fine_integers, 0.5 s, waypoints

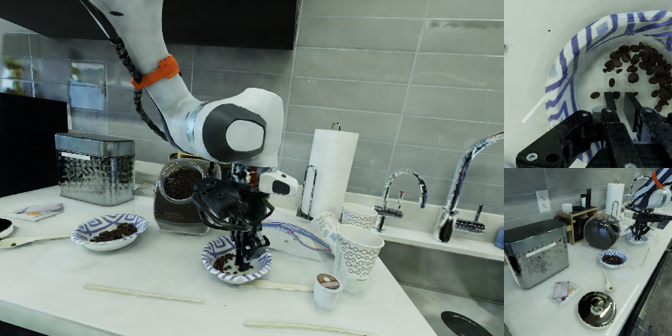R 597 -81 22, -1 0 -100, 45 89 0, 17. Camera 267 -280 301, 84 51 -18, 54 -84 11
59731,-8082,2167,-7232,-30491,-25,1714

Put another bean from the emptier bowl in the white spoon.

59561,-8196,1254,-7248,-30504,-29,1743
